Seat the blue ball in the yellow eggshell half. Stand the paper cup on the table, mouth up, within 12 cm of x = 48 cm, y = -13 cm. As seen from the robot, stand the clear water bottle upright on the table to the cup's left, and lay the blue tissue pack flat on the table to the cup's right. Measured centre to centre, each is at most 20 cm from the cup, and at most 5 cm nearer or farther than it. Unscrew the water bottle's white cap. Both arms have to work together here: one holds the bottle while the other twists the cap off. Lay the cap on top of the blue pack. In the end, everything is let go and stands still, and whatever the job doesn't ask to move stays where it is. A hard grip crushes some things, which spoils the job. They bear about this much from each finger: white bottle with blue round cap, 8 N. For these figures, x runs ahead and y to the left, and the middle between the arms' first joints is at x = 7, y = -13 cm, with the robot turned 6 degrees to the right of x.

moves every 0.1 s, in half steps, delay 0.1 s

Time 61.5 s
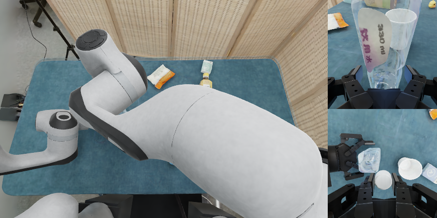C569 R466660317500600499596500526027e539555233 L456703319581553523527500404072e366589234

R575496497502514500490 L463474490
R565498492502512500490 L447464485
R565500494502512502490 L452464481
R569504497502512502490 L460468482
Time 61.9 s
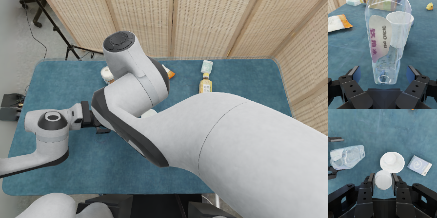C569 R481660317501600499599500516027e544551227 L448698317582553523527500404075e367584228

R569506497500512500490 L459470486
R561520496500514500490 L475480490
R557532495502514500490 L494492495
R549546497502514500490 L508500499
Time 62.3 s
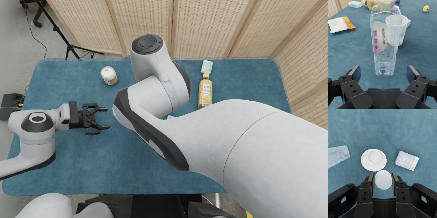C569 R495663316500600499600500506027e548549224 L441694315582553523527500404075e369578221

R538554498502514500490 L504502502
R530558499502512500490
R532562501502512500490
R532562501502512500490
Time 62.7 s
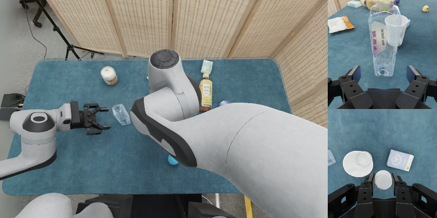C569 R503674315500600499600500496027e549549226 L442694315582553523527500404075e369578222

R532560501502512498490
R530560501502512498490
R530560501502512500490
R530558501502512500490
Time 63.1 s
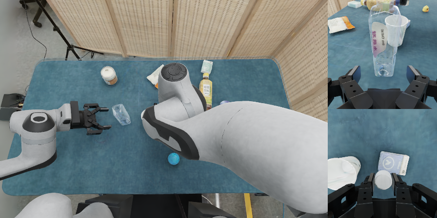C569 R510687315500600499599500487027e549552232 L442694315582553523527500404075e369578222

R526550501500510500490
R512530501
R508522503502504500490
R508522503
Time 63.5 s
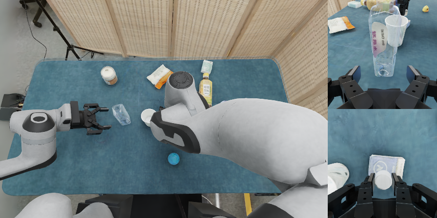C569 R514696315499600499598500481027e549555237 L442694315582553523527500404075e369578222

R510528501502504498490
R506520501
R502512502
R500512502
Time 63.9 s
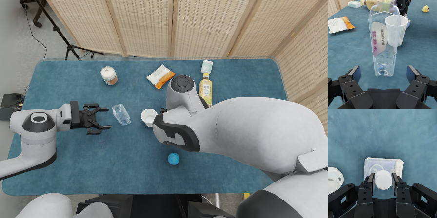C569 R516701315500600499598500479027e548556240 L442694315582553523527500404075e369578222

R500516502
R500518502
R500514502
R500512502
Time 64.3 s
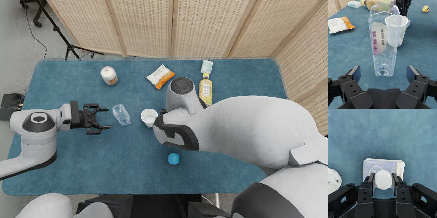C569 R516704315500600499598500479027e548558242 L442694315582553523527500404075e369578222

R500508502
hold
hold
hold
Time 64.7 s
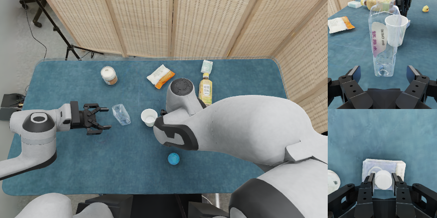C569 R516705315500600500598500479027e548558243 L442694315582553523527500404075e369578222

hold
hold
R502500500500500500526
R500500500500500500526
